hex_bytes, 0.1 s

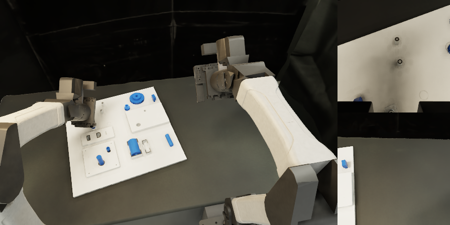R 135 512 487, -13 71 70, 98 0 18, 74. L -280 668 493, 2 79 61, 100 0 -4, 10. Camera 716, 0 77 64, 100 0 0

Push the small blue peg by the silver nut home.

800800800800800800008800800800800800800FFF
